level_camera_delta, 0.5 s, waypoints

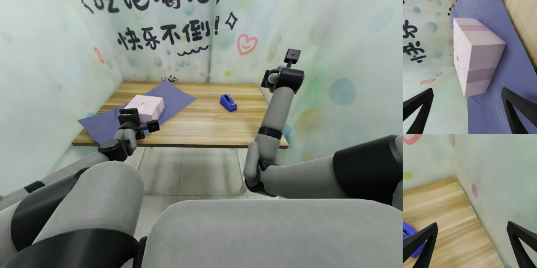R 344 290 592, 36 42 83, 92 1 -40, 89. L -277 417 480, -9 31 94, 6 95 -31, 88. Base. Camera 513, 1 73 69, 100 -2 0

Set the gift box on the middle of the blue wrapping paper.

R500500500500500500501 L506505486497502502502 B500500501
